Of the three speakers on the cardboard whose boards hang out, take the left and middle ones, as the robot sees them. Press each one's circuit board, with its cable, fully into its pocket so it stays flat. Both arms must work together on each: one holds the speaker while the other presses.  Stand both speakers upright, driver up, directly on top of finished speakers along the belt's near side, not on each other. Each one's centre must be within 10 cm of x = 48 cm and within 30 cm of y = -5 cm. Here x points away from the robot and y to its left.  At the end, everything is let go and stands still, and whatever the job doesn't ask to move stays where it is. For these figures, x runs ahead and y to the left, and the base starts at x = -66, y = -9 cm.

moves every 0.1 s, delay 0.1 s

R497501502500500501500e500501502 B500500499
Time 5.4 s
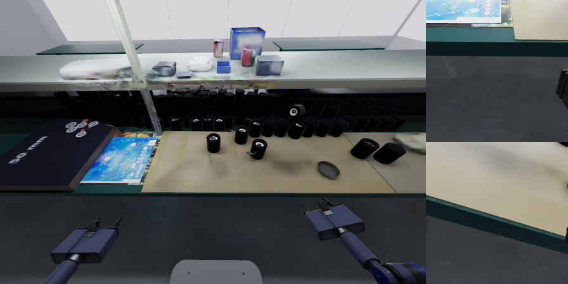C545 R610665318502546589595471513083e627635168 L392661300499547588600501501082e397622148 E500545

R489504505499500504500e499505508 L501497502
R478505511497500508500e499509518 L501498502
R467504518496499511500e499513528
R457502523496498513500e499516537 L501498501
R448500526495497515500e499516545 L501498501
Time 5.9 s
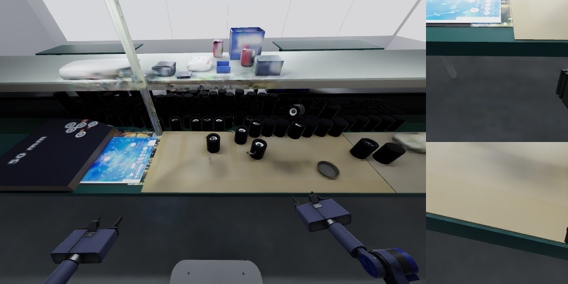C545 R596664326493549587598488515083e627640182 L392661300499547588600501501082e397622148 E500545

R440497526494496515500e500515553
R434493525493495514500e500512560
R431489523492495512500e500509566
R432487519491494510500e500503571
R438486514491494506500e501497571
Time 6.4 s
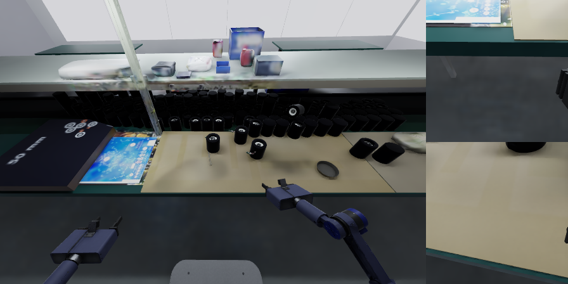C545 R564661338474556578596515522083e627645210 L392661300499547588600501501082e398622148 E500545

R444486509491495502500e502490573
R455487506492496499500e503484570
R467488504493497496500e503479567
R478490504494500493500e503474562
R489490506497502491500e503470558
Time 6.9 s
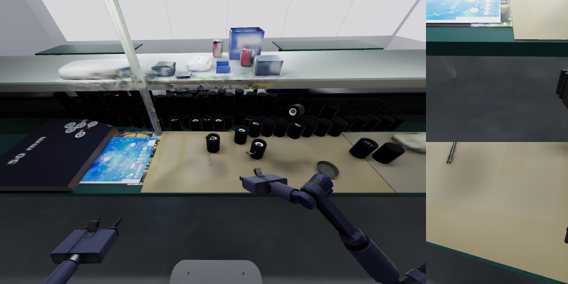C545 R540654342468568566595520525083e629637246 L392661300499547588600501501082e398622148 E500545

R499492506498503490500e505469549
R505492507500503490500e504469542
R510492508501504491500e504472534
R512495506501505492500e503476526
R510496506501504494500e502482519
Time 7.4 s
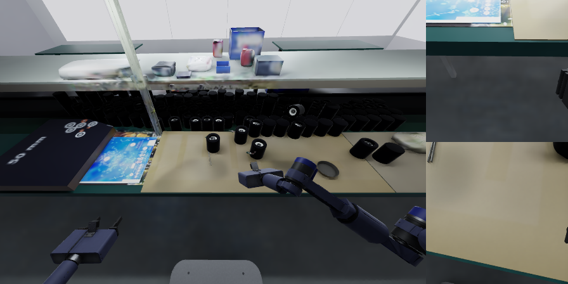C545 R541650345484574566598505518083e631622270 L392661300499547588600501501082e398622148 E500545

R506498504501502497500e502490510
R503501501e501497502
R501502499
R500502499
R500503499
R500503499
R500503499
hold
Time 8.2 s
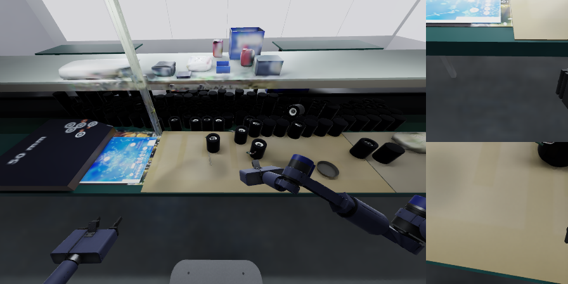C545 R543648347489574567599501515083e632618275 L392661300499547588600501501082e398622148 E500545

hold
B505501502
B510501504
B515502505
B518502506
B519503507
B518503507
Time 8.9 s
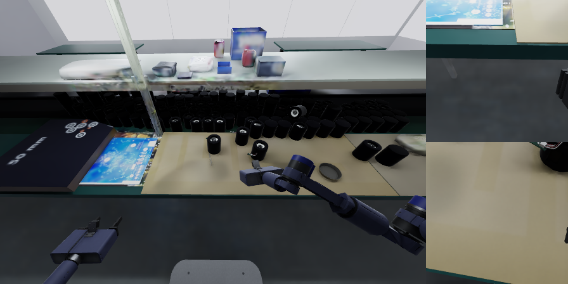C545 R542649343489574567599501515083e631618272 L391661297499547588600501501082e397622145 E500545

B518503507
B518503507
B519503507
B519503507
B519503507
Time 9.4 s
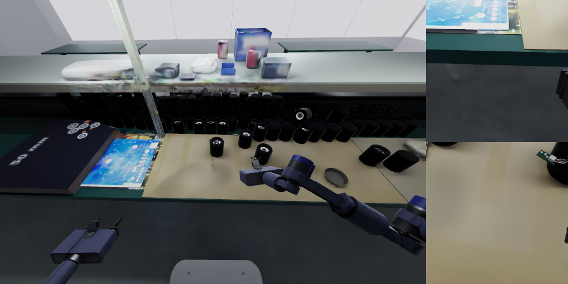C546 R544648345490574567599501514083e632618273 L392661300499547588600501500082e397621148 E500545

B519503507
B518504507
B518504507
B518503507
B519503508
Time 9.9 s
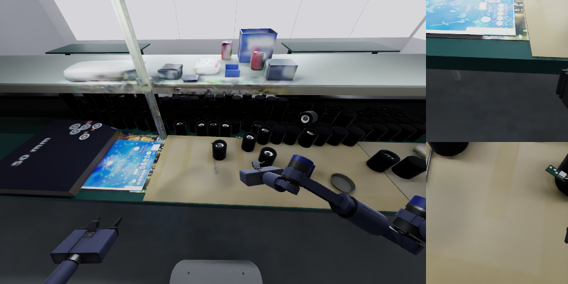C545 R541646348489574567599501515083e630616276 L390659301499547588600501501082e396619149 E500545

B519503507
B519503507
B519503507
B518503507
B518503507
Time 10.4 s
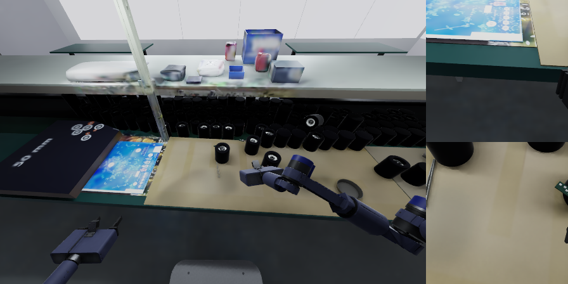C545 R543650345490574567599501515083e631620273 L391663299499547588600501501082e397624147 E500545

B518503507
B519503507
B519503507
B519503508
B519503508
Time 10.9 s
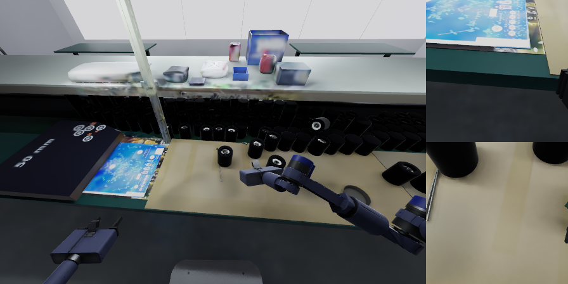C545 R542647347490574567599501514083e630616275 L390659301499547588600501500082e395620149 E500545

B519503507
B519503507
B519503507
B518503507
B518503507
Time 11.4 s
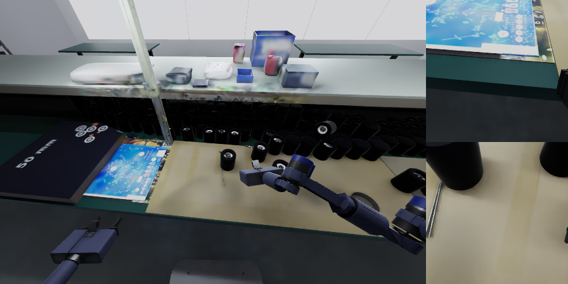C546 R540648349488574567599501517083e630617279 L389661300497547588600501503082e398621148 E500545

B518503507
B519504507
B519504507
B519503507
B519503507
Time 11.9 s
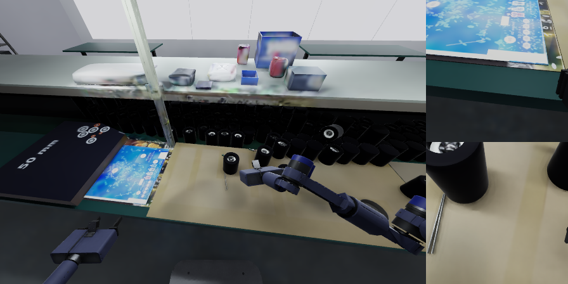C545 R548646348490574567599501514083e637616275 L397659301499547588600501501082e402619149 E500545

B519503507
B519503508
B519503508
B518503507
B518503507
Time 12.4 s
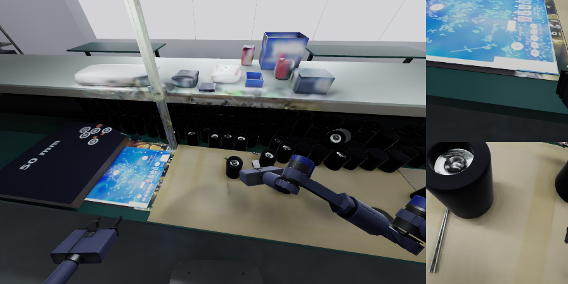C545 R541647348489574567599501515083e630616276 L390659300498547588600501502082e397620148 E500545

B518503507
B519503507
B519503507
B519503507
B519503507
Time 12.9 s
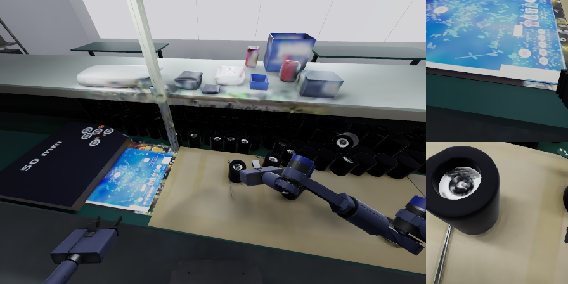C546 R545650343490574567599501514083e633619270 L393662298500547588600501500082e398623146 E500545

B519503507
B519503507
B518503507
B518503508
B513503505
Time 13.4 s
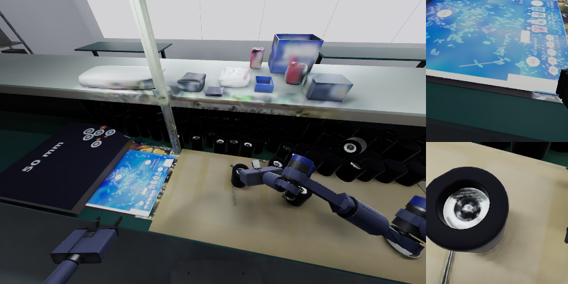C546 R543647347488574567599501517083e633617276 L393660297497547588600501503082e402620145 E500545

B509502503
hold
hold
hold
hold
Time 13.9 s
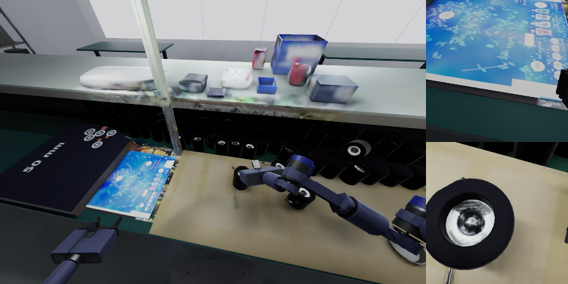C545 R544646345489574567599501515083e631616273 L393659299499547588600501501082e398619147 E500545

hold
R498501500499502500500e493502502
R492504498499510499500e474508504
R484504494499518499500e453513505
R479500489500520500500e444513504
R479497486501518501500e449510501
R486496489501512500500e465505500
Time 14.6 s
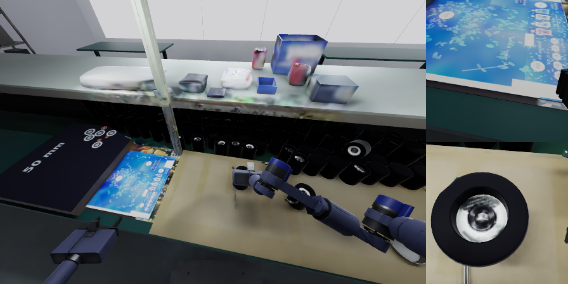C545 R538647342510574566599501484083e614620275 L393659298499547588600501501082e398619147 E500545

R493498495500505500500e485502500
R497499499
hold
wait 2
R500506501
R500511501
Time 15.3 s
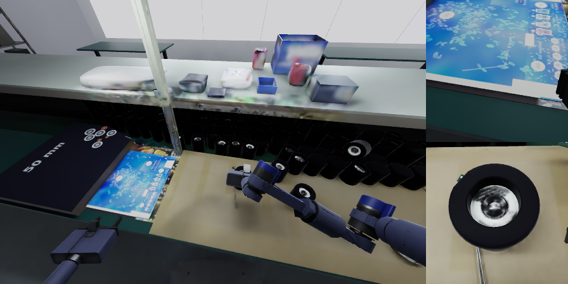C545 R536647340513574566598501480083e607621275 L393659299499547588600501501082e398619147 E500545

R500513501
R500512502
R501512501 L505499503500504499460
R500512501 L510497506501508499460
R500507501 L506498504501505500460
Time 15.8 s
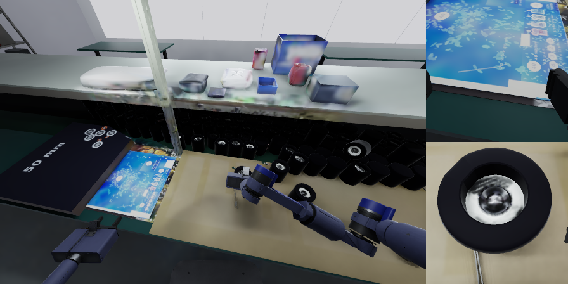C545 R536654341513574566598501480083e607623273 L395658300504547588600500495052e393620147 E500545

R500508501 L506498505501505500460
R500511501 L510497507501508499461
R500507501 L506498504501505499476
R500507501 L506499504501505499493
R501510502 L510498506501508499500
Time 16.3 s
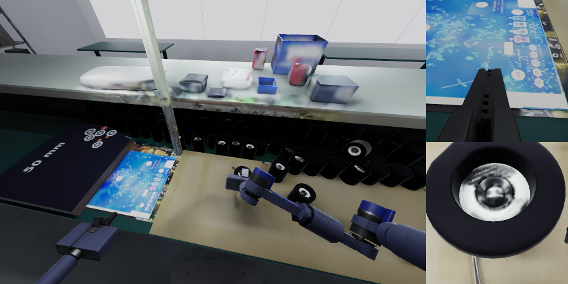C545 R535657342513574566598501480083e608624272 L398657302513545588599499486000e381620150 E500545

R501507502 L507498505500505500500
R500507502 L507498505500505500500
R500511502 L510497507501508499500
R500507501 L506498504501505499500
R500507501 L506498504501505499500
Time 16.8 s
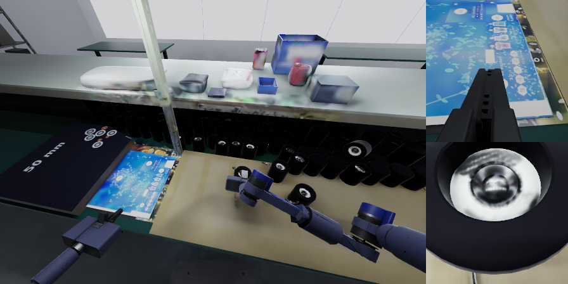C545 R536662343513574566598501480083e608625271 L403656305524544587597498474000e367619156 E500545

R500511502 L510498507501508499500
R501507501 L506498505501505500500
R501504502 L506497504501505500500
R501505503 L511497506501508499500
R500503502 L506498505501505499500
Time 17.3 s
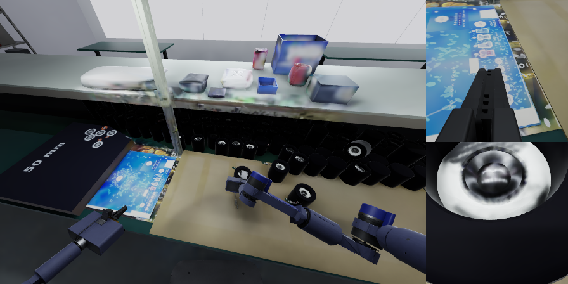C545 R536665344513574566598501480083e609626270 L408654308535541584593497463000e356618163 E500545

R500501500500500500460 L506498505501505499500
R500500500500500500460 L510498507501508499500
R500500500500500500460 L506498505500505500500
L506498505500505500500
L511497506501508499500
